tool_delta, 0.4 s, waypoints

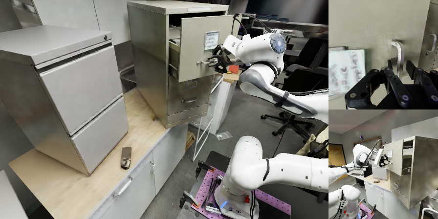R 247 305 821, -38 48 79, 21 88 -43, 37. Camera 839, 0 60 80, 100 0 0

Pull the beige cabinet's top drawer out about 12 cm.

R500501442501499500501
